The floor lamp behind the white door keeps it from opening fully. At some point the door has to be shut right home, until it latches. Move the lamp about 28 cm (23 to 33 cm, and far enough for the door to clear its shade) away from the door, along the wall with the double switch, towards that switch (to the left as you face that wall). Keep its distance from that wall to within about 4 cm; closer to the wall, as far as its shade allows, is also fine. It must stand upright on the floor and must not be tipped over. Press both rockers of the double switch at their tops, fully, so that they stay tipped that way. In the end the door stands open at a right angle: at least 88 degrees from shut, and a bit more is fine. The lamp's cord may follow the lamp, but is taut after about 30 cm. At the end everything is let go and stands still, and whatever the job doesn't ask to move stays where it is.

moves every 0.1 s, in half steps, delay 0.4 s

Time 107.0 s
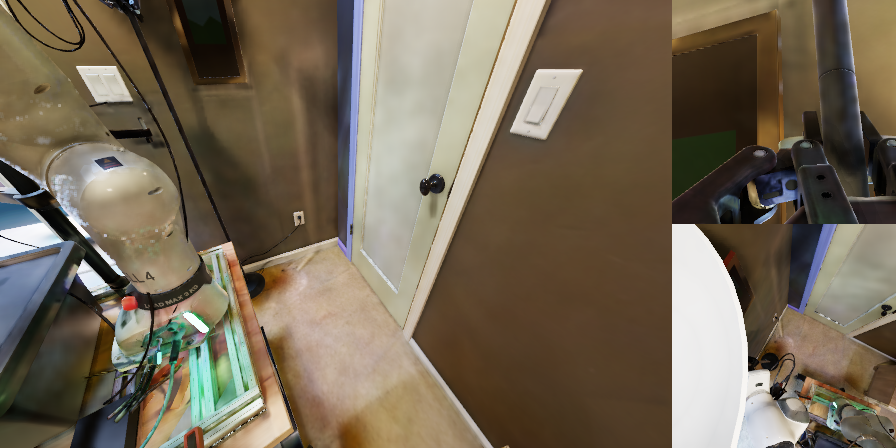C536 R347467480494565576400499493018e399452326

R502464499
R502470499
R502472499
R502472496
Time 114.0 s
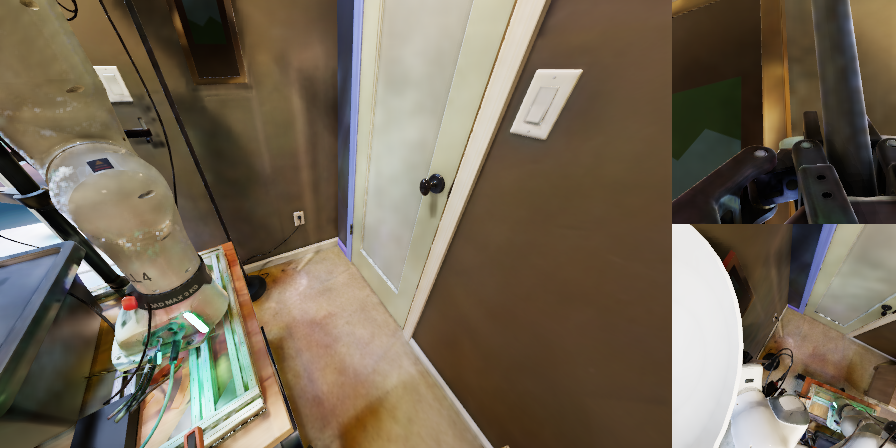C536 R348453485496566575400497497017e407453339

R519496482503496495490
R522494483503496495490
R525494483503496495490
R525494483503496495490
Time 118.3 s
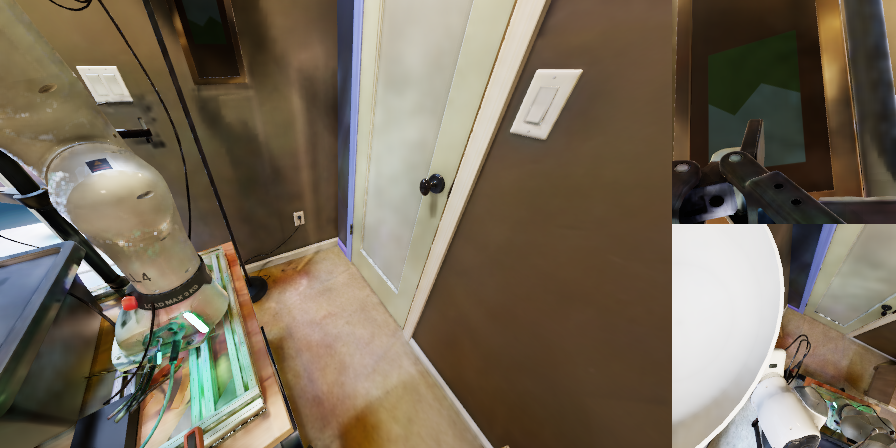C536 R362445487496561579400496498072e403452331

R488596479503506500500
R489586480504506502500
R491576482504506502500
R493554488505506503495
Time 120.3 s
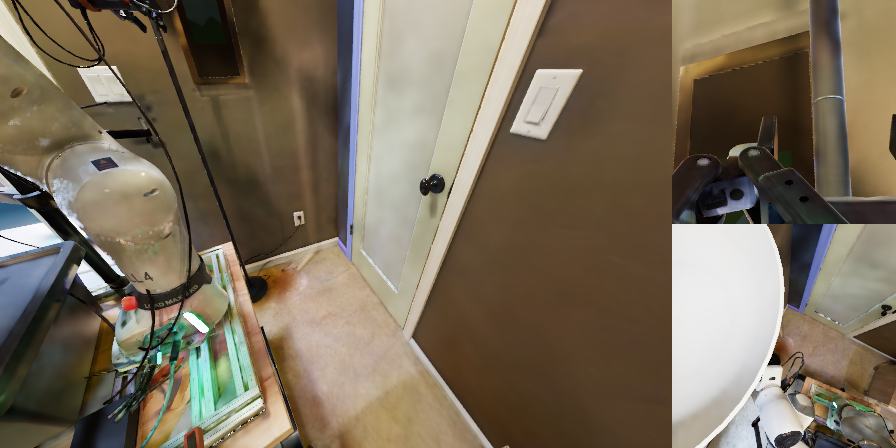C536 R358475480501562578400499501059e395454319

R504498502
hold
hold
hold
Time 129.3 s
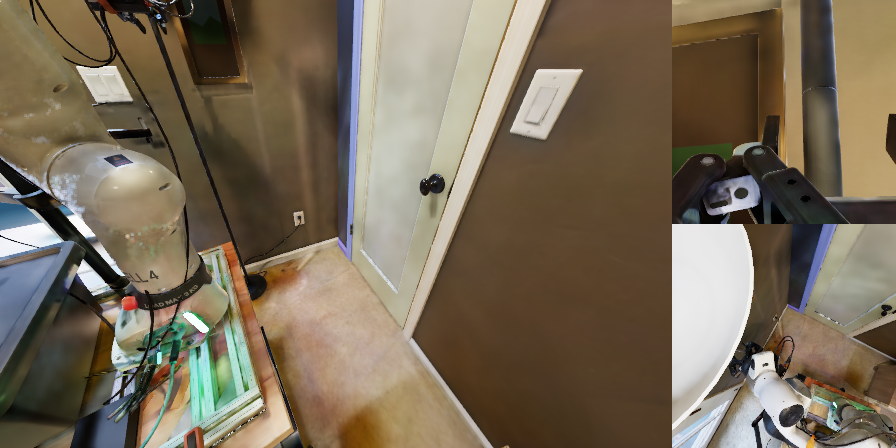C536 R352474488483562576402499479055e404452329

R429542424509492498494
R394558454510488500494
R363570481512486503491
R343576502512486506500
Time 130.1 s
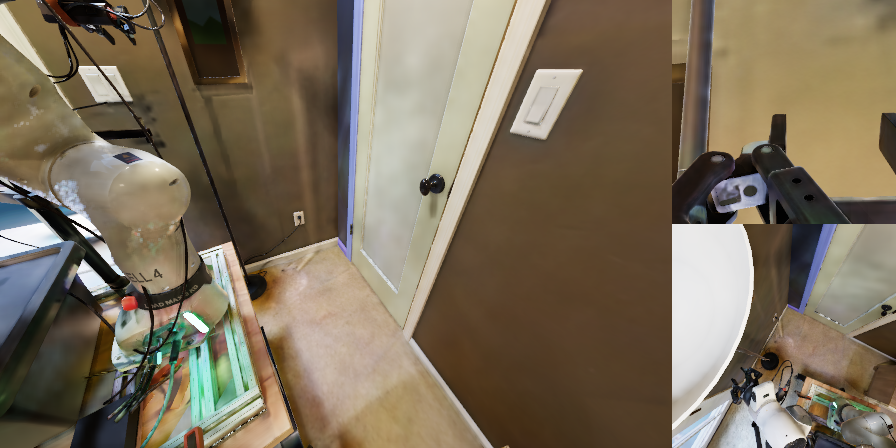C536 R334484468478561576404500472047e397454315

R418494522510488513500
R399500521510488513500
R418492516509490511500
R410498528510490510495
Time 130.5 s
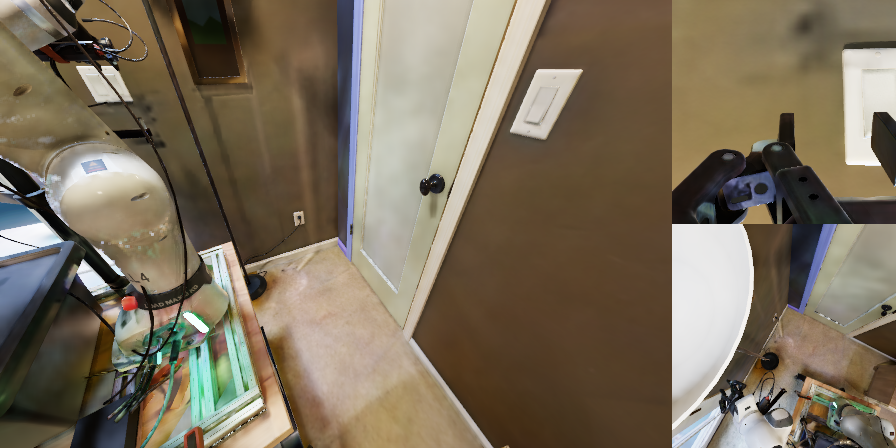C536 R313499469475559577406503467041e390455323

R406500542512490508495
R412498560512494508500
R424496571512496506500
R440486563511496504500
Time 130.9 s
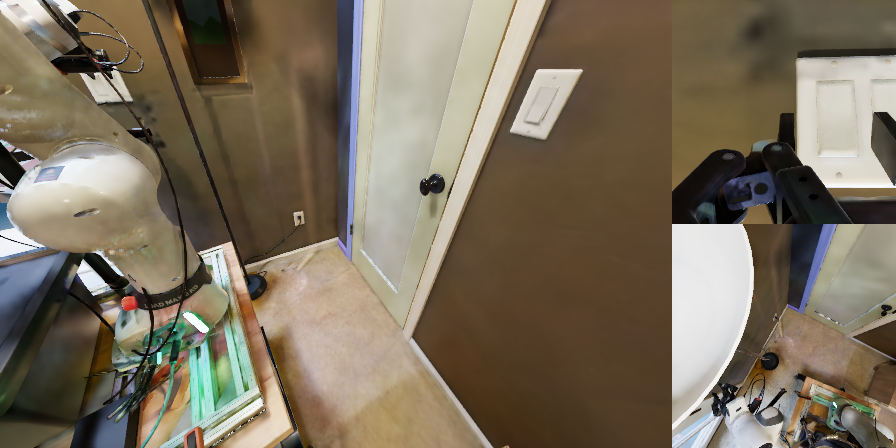C536 R301504472470558576407501463041e386457330

R450474553512496503500
R459460532512494506500
R467452516512494506500
R471448505512494506500
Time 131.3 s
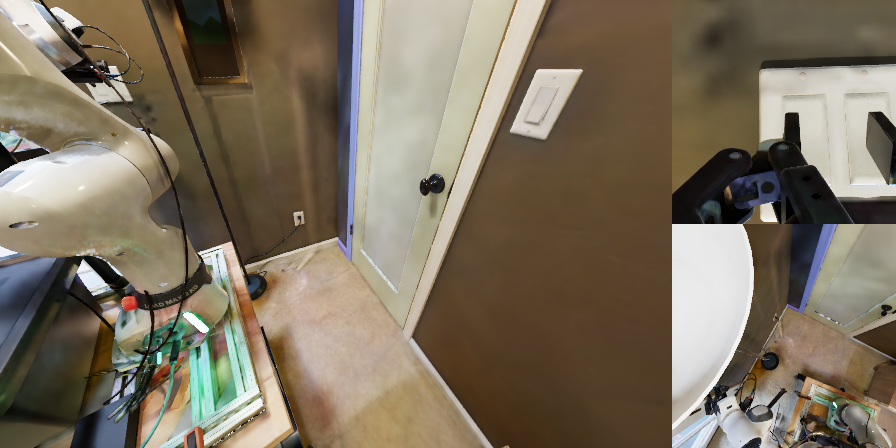C536 R293510478468558575408499462036e379462337

R476448501509494505500
R476450501509494505500
R477452500509494505500
R480458501508494504500
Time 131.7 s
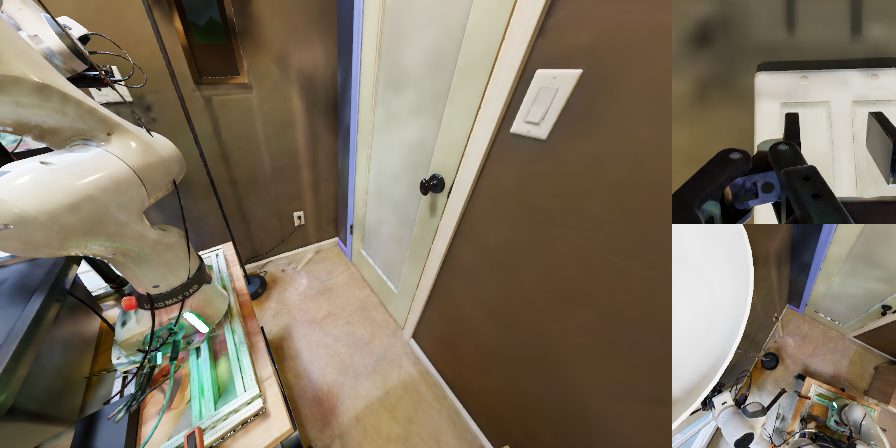C536 R290512483469557576407500462036e374465342

R487474500505496503500
R494488499
hold
hold
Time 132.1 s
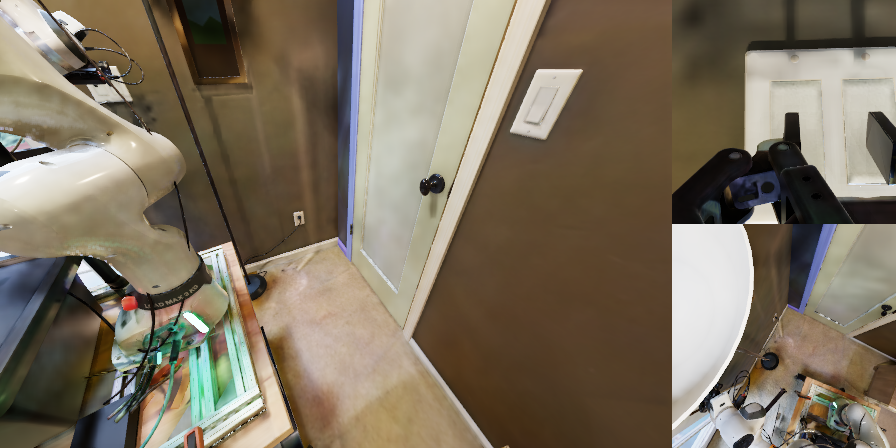C536 R288508484467555577408500461036e374465342

hold
hold
hold
hold
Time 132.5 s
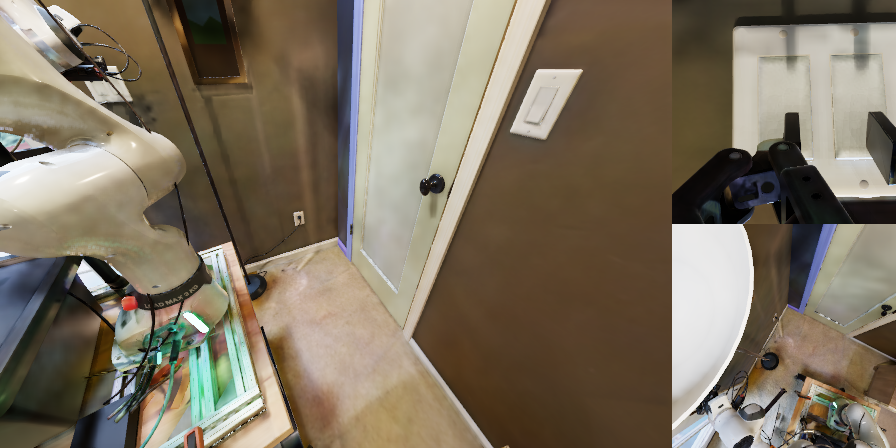C536 R287506484466553577408500460036e374465342

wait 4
R498502501
R497500505
R491500515
R485498522
R481496531
R477496536
R479498535
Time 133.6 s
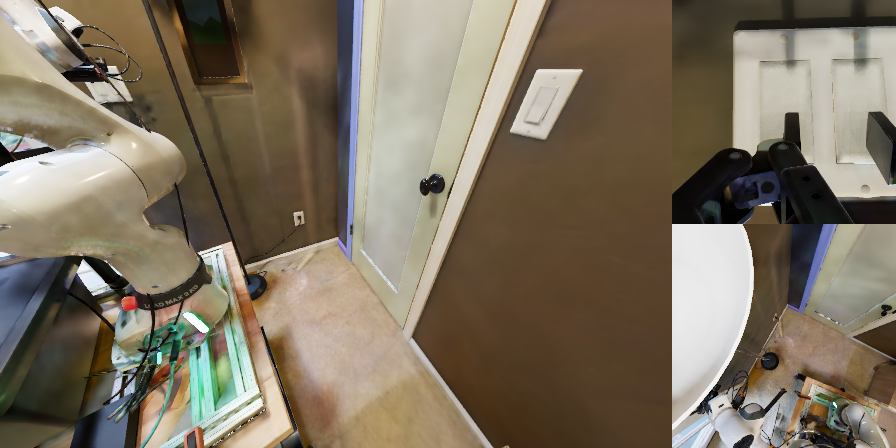C536 R287507484466554577408499460036e374465342

R479500532
R483500524
R485498517502500496500
R489498512500498497500
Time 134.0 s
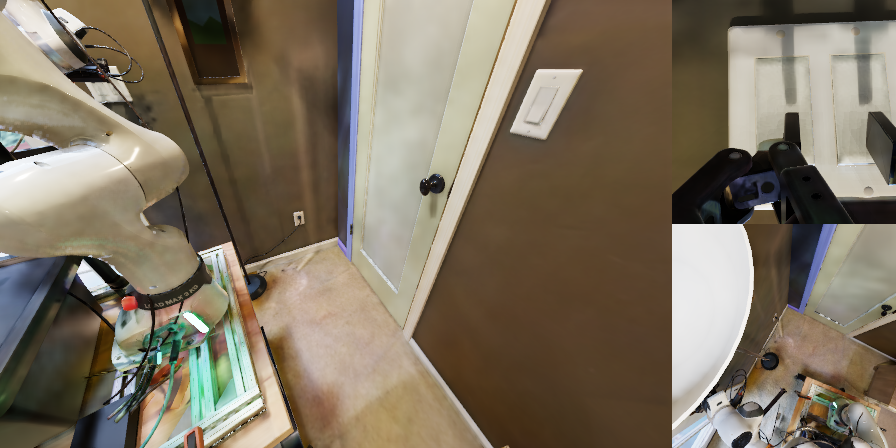C536 R285507486464553577409498459036e374467345

R490496510500496497500
R493496511500494497500
R493496511500494497500
R493496511502494499500
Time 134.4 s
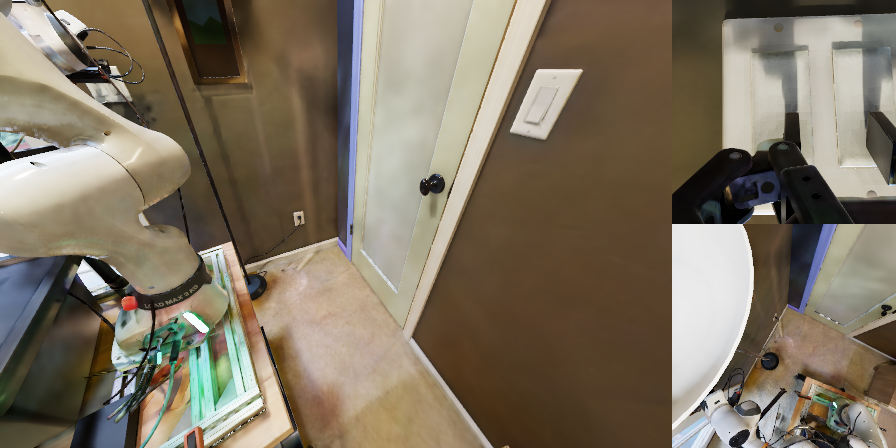C536 R284507488464553577409498458036e372468347

R494496512
R494496512
R494496512
R494496512
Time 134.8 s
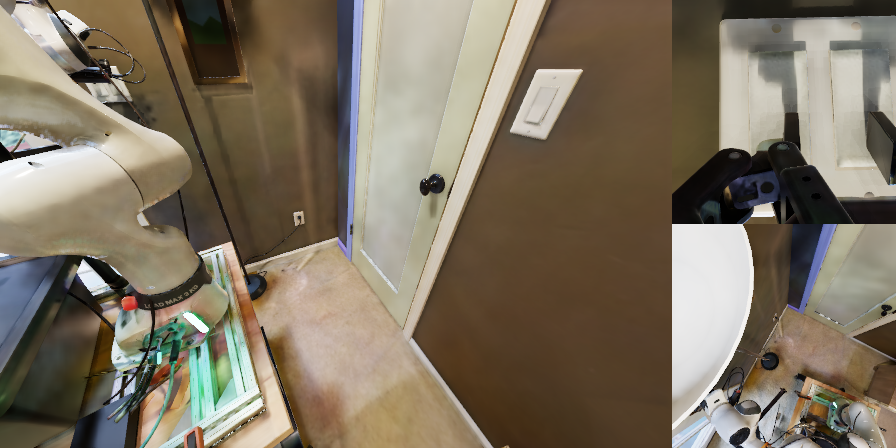C536 R284507488462554575410498456037e374468348

R494496512
R494496512
R494496512
R494496512
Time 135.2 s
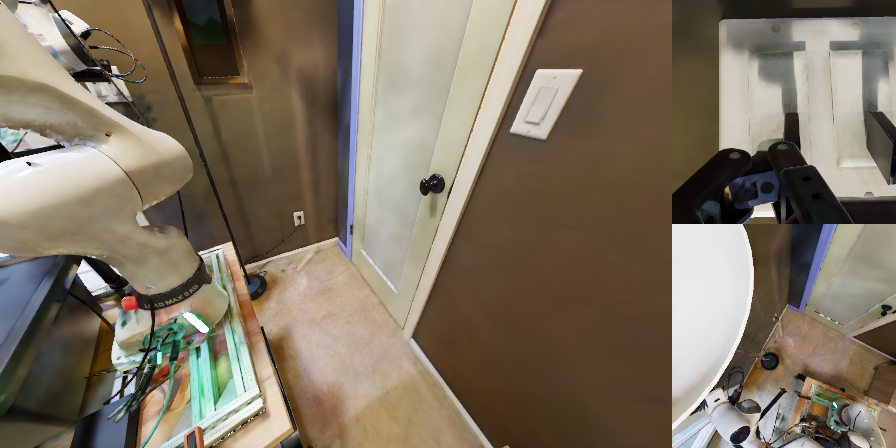C536 R284507488461554575411498455037e374467348

R494496512
R494496512
R494496512
R494496512
R494496512
R494496512
R495496507
R496498501
R503492488
R509488473
R536478436
R561470403499502496500
R590470385493506498505
R587486400487506500505
R588500412484506502500
R586522429482508499500
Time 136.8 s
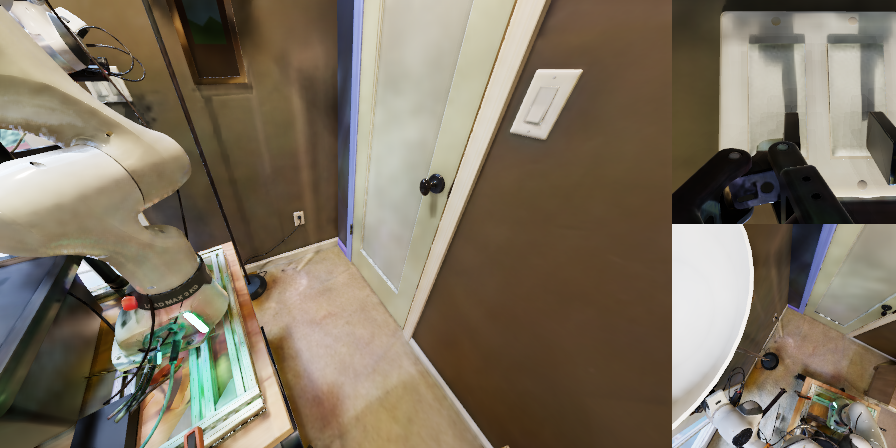C536 R285505485461552576411501455037e376465345

R583526437482510497505
R581528441480512498505
R564524455483510498505e540484453
R583518450485514497500e524490424
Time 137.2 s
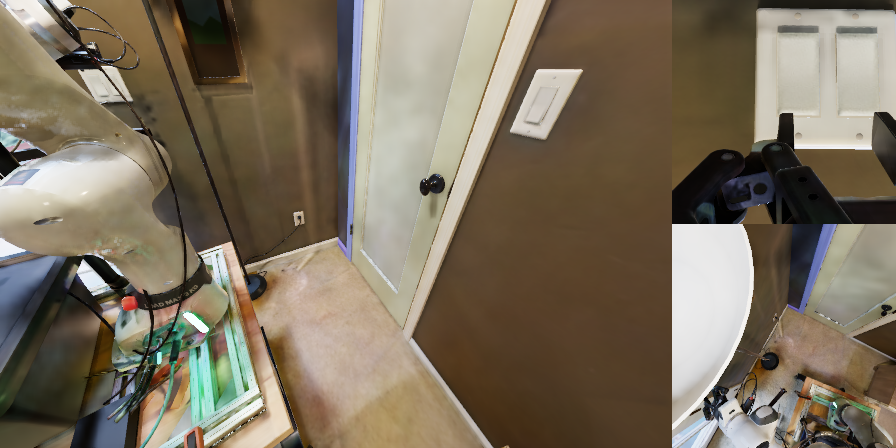C536 R296497473463551578410502456042e386457333

R579508455488514497500
R617494438488518494506
R647482421487522490505
R676478406486526488509
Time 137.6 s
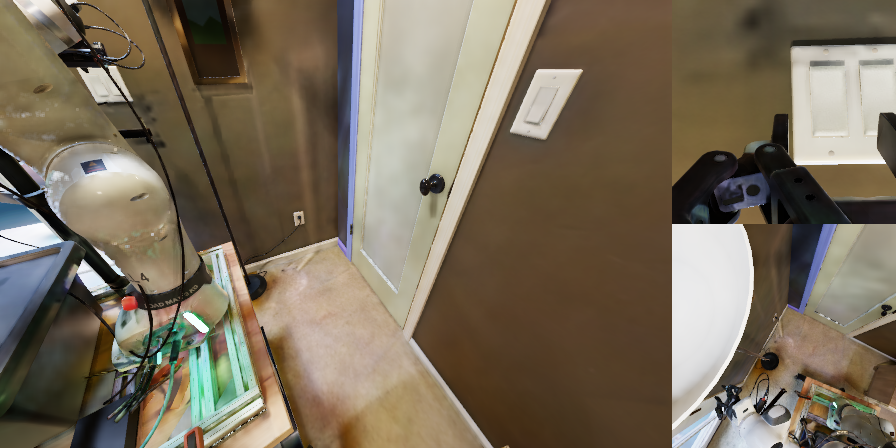C536 R306500466466557575409499459047e397453327

R689472393487528490505
R696480393487530493509
R700490395487530493505
R703506408486532496505
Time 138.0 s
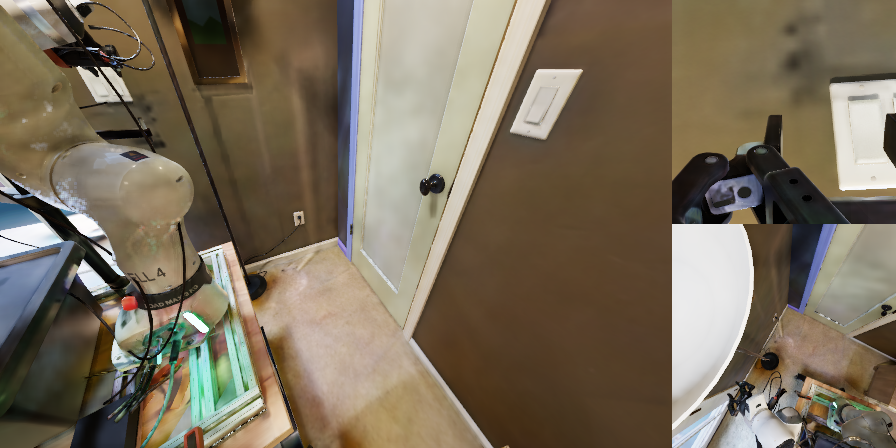C536 R321502460471563572406497465053e400453317

R701516419485532497500
R700530433486532498500
R697536443487534500500
R695542450488534502500
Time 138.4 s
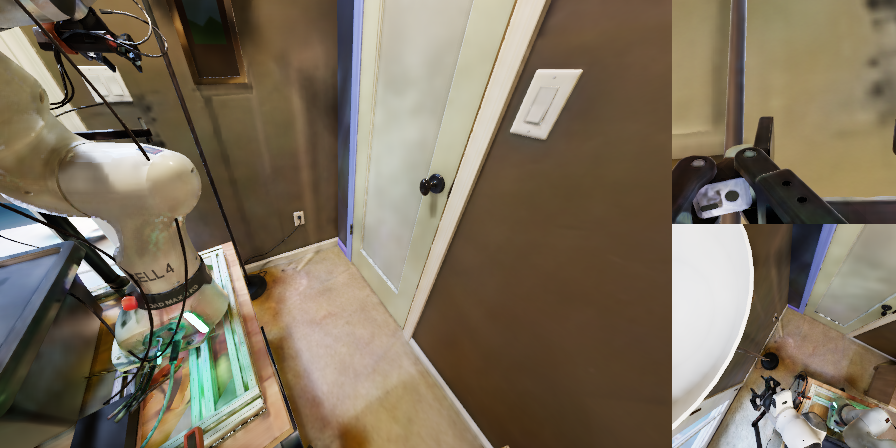C536 R348500449483569570403499478062e405456297

R697544456488536502500
R700544459488536502500
R700542459488536502500
R698542460487536500500
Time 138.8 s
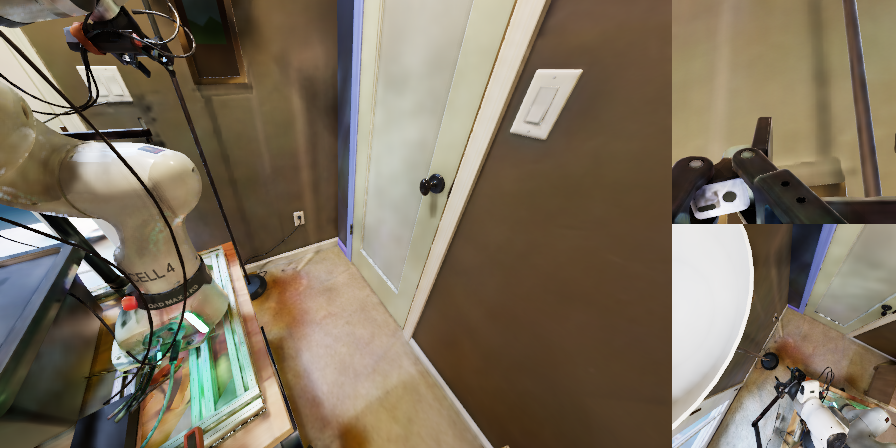C536 R377504443495573568400499494063e407461284

R697542461487536500500e465510495
R695542463486536498500e465502510
R696542464486536498500
R693544464486536498500
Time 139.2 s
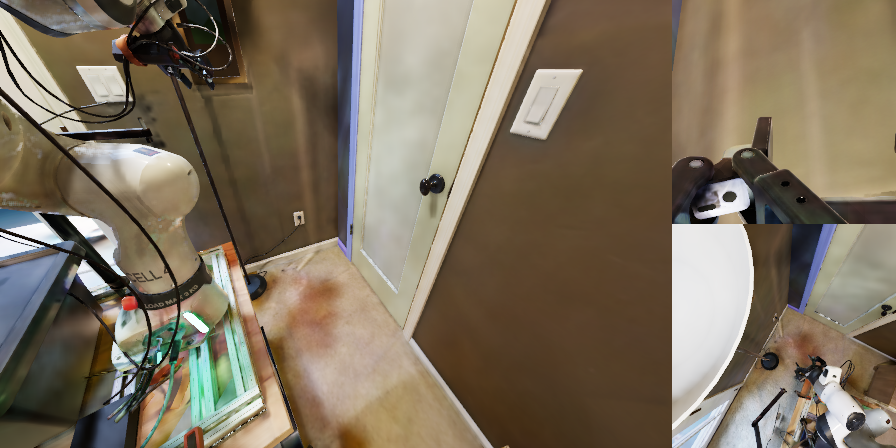C536 R405512439505577564401497511063e405464280

R692548468486536498500
R690552472488536497500
R691554476488534497500
R691558476489534496500
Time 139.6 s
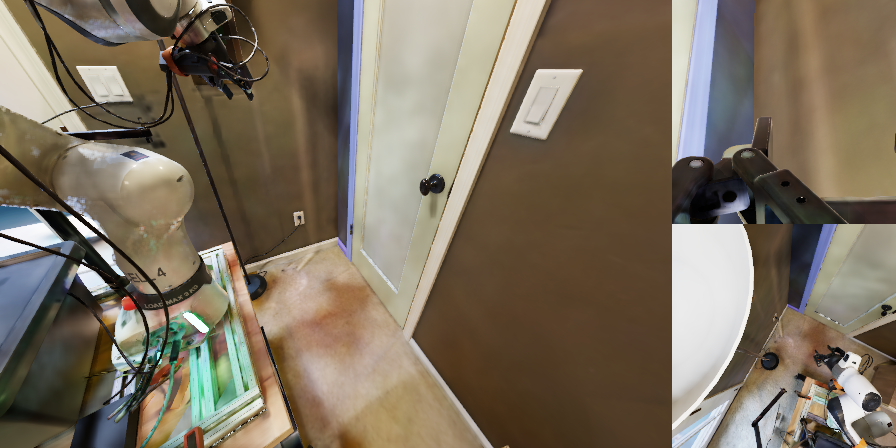C536 R434519435515580558404498529063e400463282

R690560479489534496500
R692560481489534493500
R693560482489536493500
R694562484489536493500
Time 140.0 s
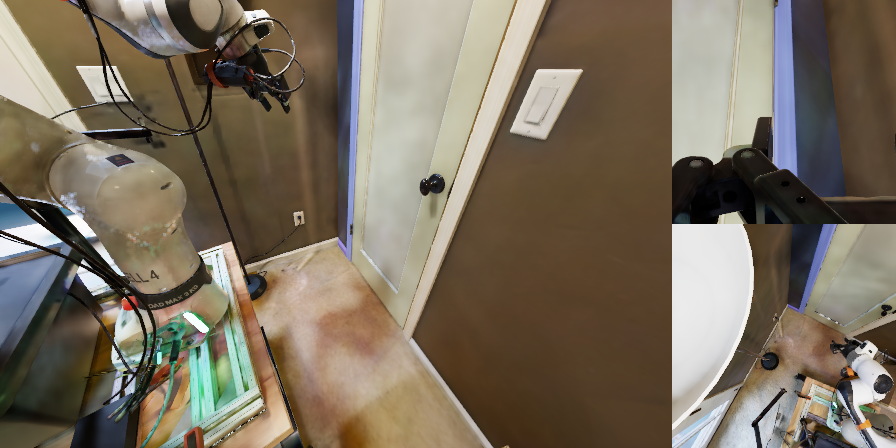C536 R462527430526583550411500545063e398459291

R692564485489538493500
R692564488489538493500
R692566491491538495500
R692566491492538493500
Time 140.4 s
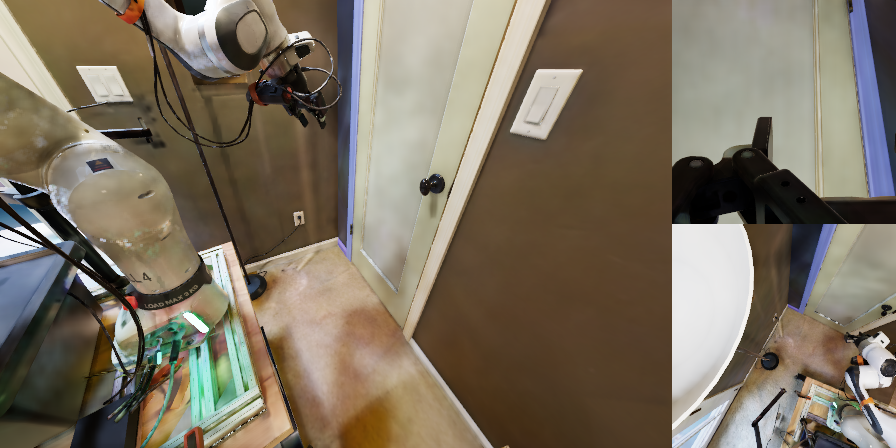C536 R489537424536584540419506559063e401454306

R696566490492538493500
R699566490494538492500
R700564492495538494500
R689560493495536494500
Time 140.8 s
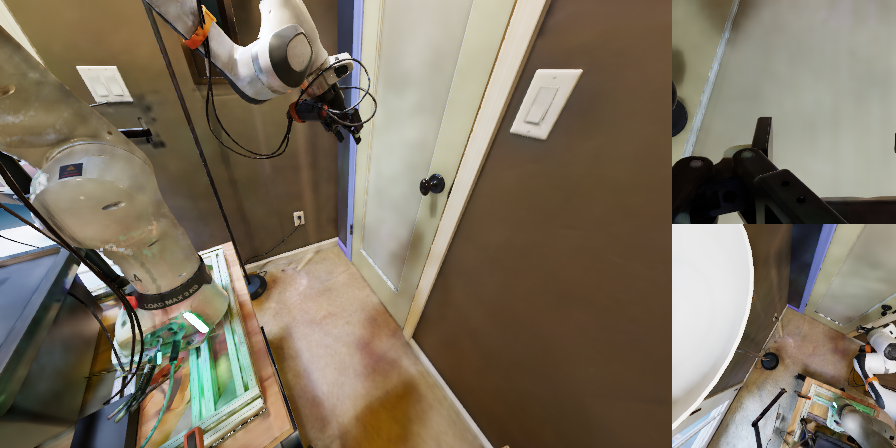C536 R516548419545585528431513571063e414451323

R677554492495536494500
R641538490492530493500
R611524491492524493500
R573506493495518494500
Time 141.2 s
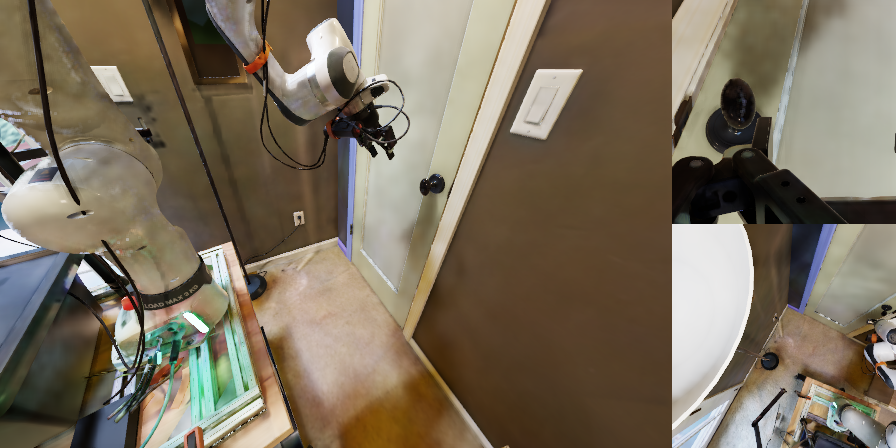C536 R541558415551584516444518581063e433453334

R545492492495514494500
R530484489495510494500
R521482488495510494500
R517484486495510494500
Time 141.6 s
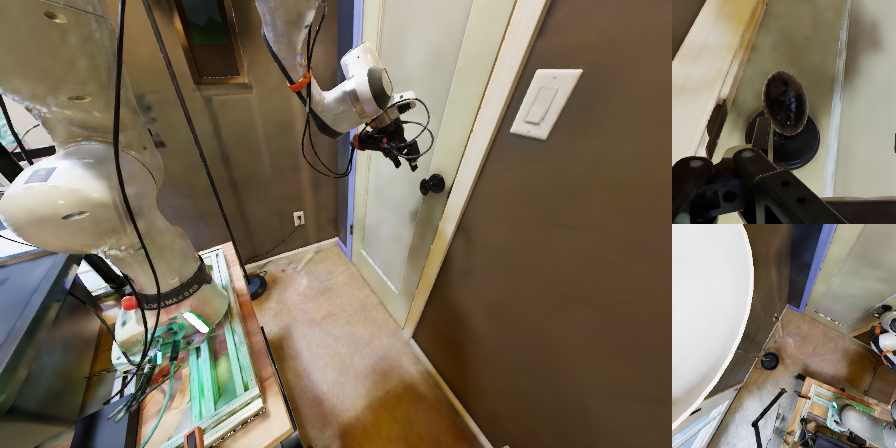C536 R559566415553584510453519586063e449459340

R517484486493510495500
R514486489495508494500
R509490493498504497500
R503496495
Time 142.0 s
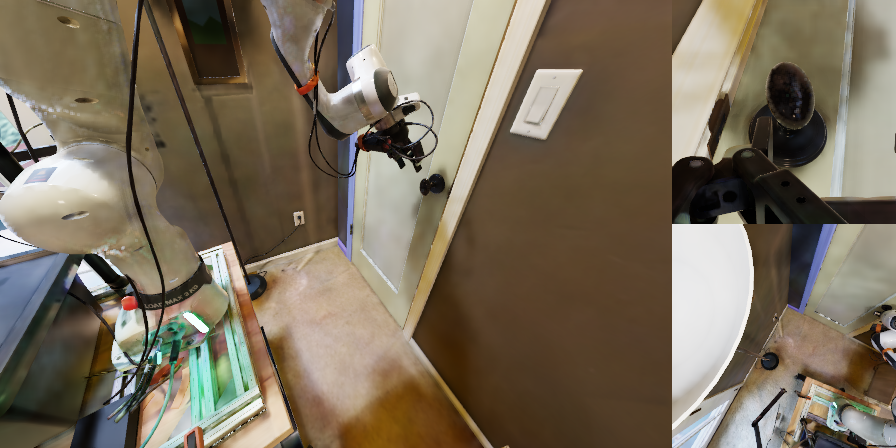C536 R562567415553584509454519587063e451460341

R499500496
hold
hold
hold
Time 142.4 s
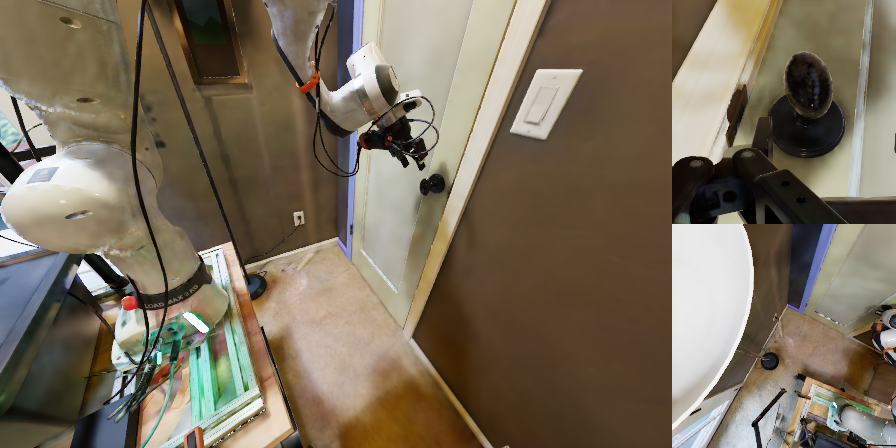C536 R564565414555583506458522588063e451460341

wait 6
R503508500496500498500
R507516502493500498500
R522540505487500493500
R539560510483500491500
R555576515483500491500
R566582519484500492500
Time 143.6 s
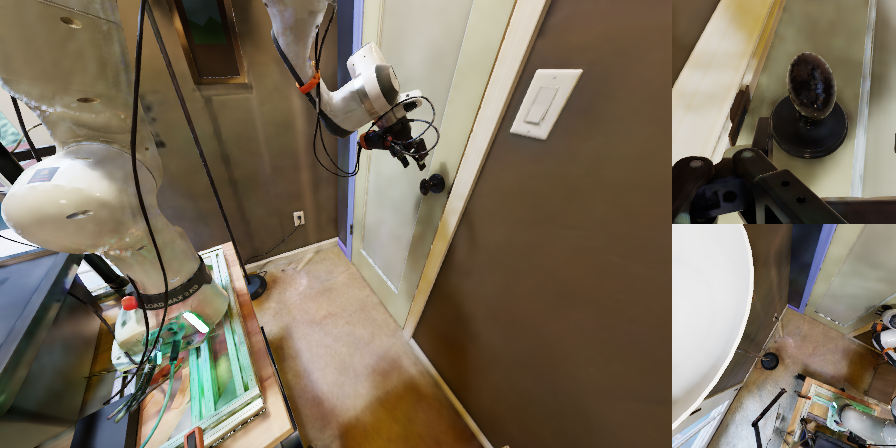C536 R564565414556583505458523588063e452460342

R569576516489500493500
R568568515493500495500
R557552514
R547538514
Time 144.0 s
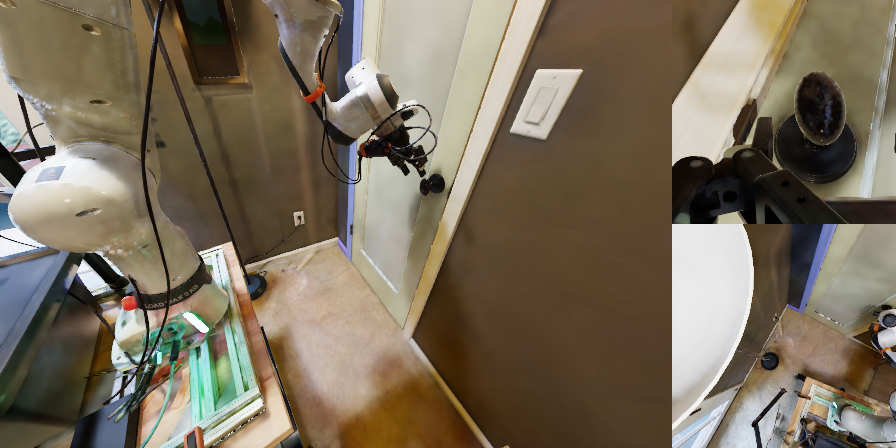C536 R566572413558581498458532585063e455463345

R532522515502500496460
R524512514502500496460
R517506515503500498460
R516504513502498499460
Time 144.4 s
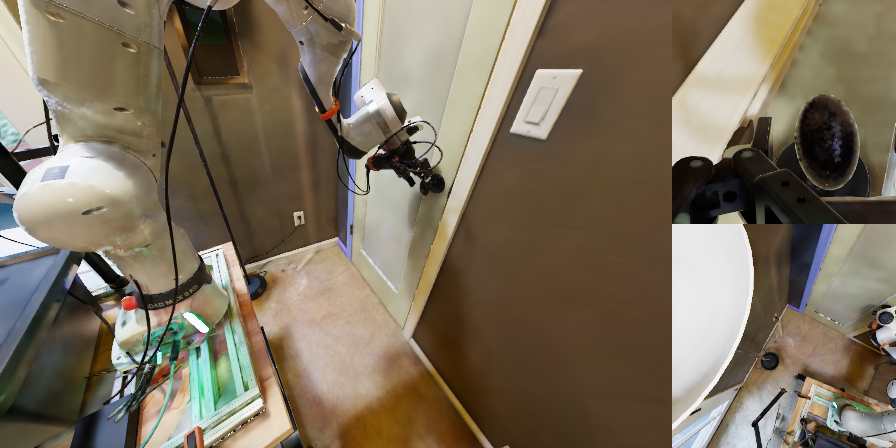C536 R573581413559580494459536584063e462469349

R514506512502498499460
R511506514502498499463
R511506514502498499463
R511506514502498499463
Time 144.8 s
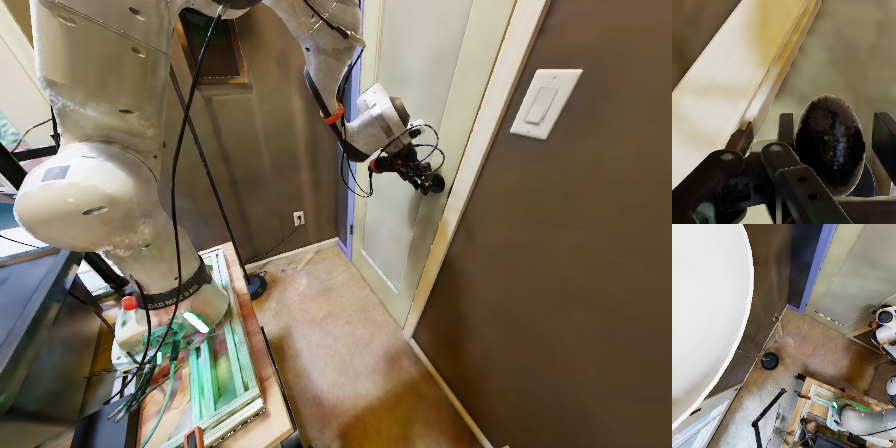C536 R575583413560580494460536584040e464471351

R511506514
R511506514
R511506514
R511506514
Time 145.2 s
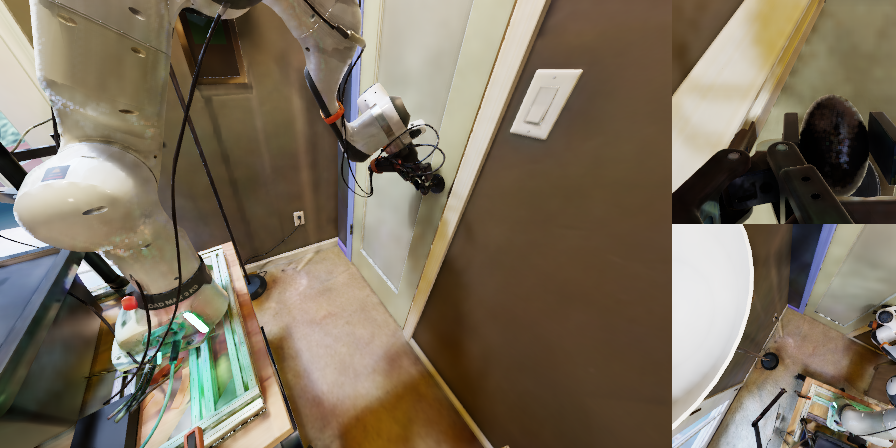C536 R575583413560580494460537584037e464471351

R511506514
R511506514
R511506514
R511506514
R511506514
R511506514
R511506514
R511506514
R511506514
R511506514
R511506514
R511506514
R511506514
R511506514496498495490
R511506514492498493490
R513506513476498486490
R512504511465498482490
R513504510453498476490
R513502510449498474490
R513502510445498472490
R513502510445498472490
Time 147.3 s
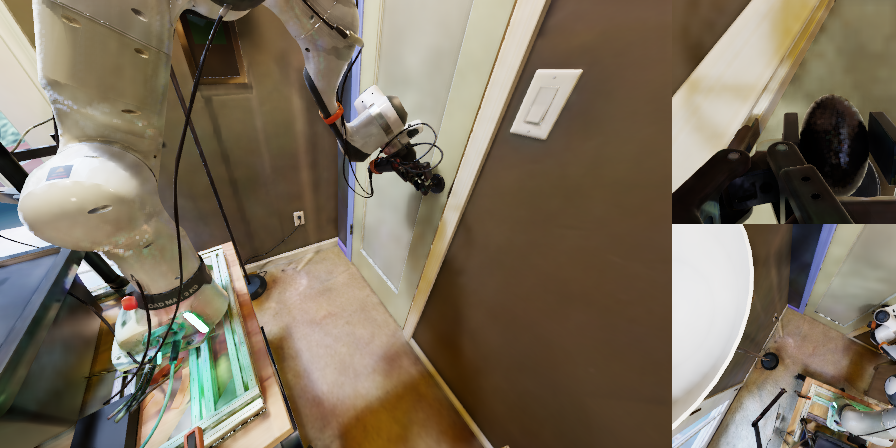C536 R575583412563577488461544581037e463471353

R513502510445498472490
R513502510443498474490
R503502508453500479490
R494502505462502484490
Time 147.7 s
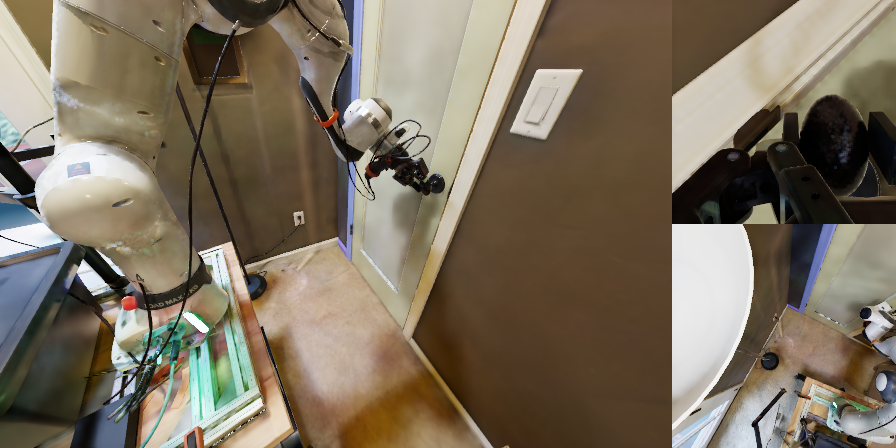C536 R575582412572563469469568566037e461475361

R478504497477504490490
R460504491488508497490
R438506486498512501490
R420506479507516505490
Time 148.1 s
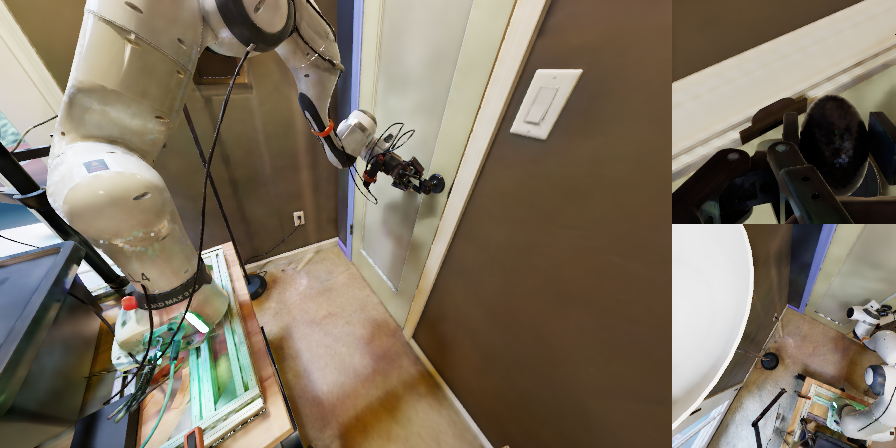C536 R575582412579542455479587545037e460481370

R392506473519520511490
R367508468528524513490
R343508466536526517490
R325508466542528518490
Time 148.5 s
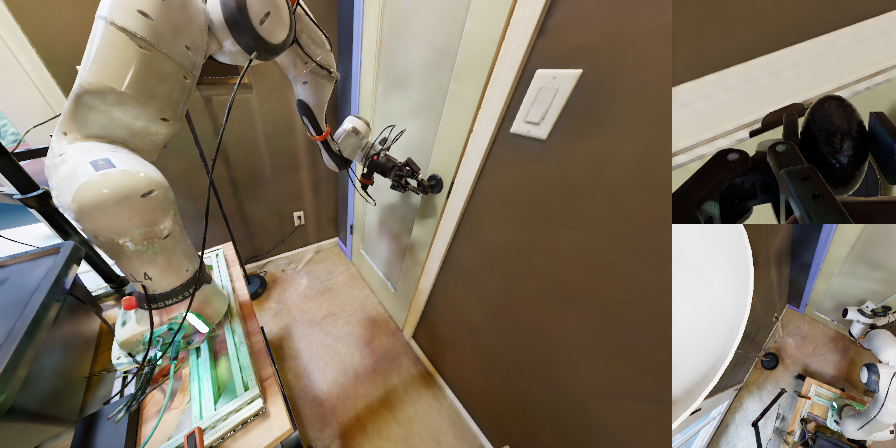C536 R573581411579535450484591539037e459483373

R311508471546530517490
R305508476550530514490
R304508485551530513490
R306508493554528510490
